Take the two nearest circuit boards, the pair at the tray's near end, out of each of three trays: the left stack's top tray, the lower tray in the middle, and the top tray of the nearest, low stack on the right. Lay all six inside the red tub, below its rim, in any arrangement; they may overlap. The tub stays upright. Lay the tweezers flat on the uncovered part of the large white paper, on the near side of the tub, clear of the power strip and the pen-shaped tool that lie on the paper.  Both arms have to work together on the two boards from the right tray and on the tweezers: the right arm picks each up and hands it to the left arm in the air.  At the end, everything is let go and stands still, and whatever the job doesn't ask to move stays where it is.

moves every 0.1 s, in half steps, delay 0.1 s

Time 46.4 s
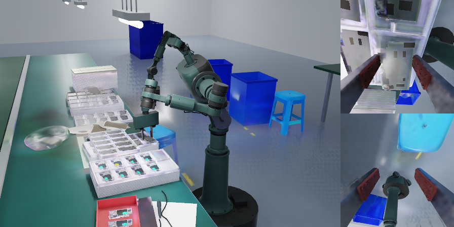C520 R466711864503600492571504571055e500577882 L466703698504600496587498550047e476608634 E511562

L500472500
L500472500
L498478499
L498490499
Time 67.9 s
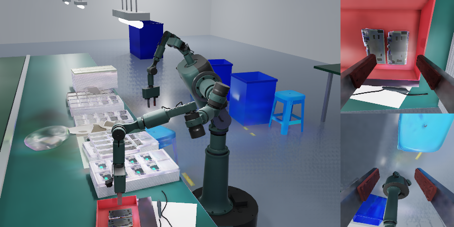C520 R465711863503600492570504571055e500577882 L447698536496600498482501598061e520610551 E511562

L500472500
L498472499
L498478499
L500490500
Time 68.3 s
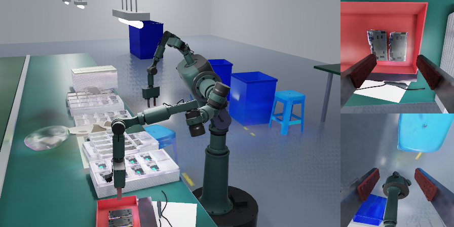C520 R465711863503600492570504571055e500577882 L447693536496600498482501598061e521609551 E511562

hold
hold
hold
R486494504504504501500e489494490
R449478513510514501500e462478469
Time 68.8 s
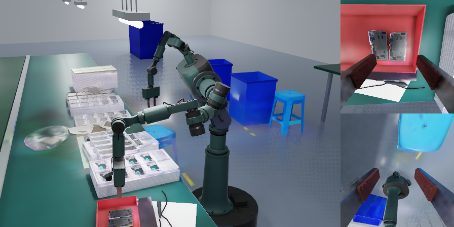C520 R465711864503600493572503570055e496575879 L447693536495600498482501598061e521608551 E511562

R406462512518526502500e428466437
R369452483520534504500e402466407
R347458432515534505500e386476384
R349474374508534507500e383494368
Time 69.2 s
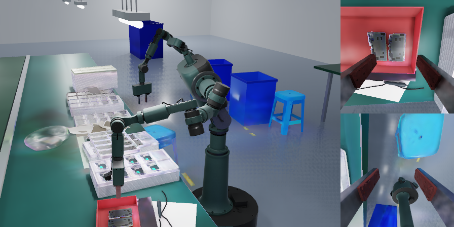C520 R438701860500600505587498549055e481571863 L446693536495600498483501598061e520608551 E511562

R373496325499530504500e394512365
R409512305491524501500e414526376
R448520326488520498500e439528403
R479516388491510495500e465522440
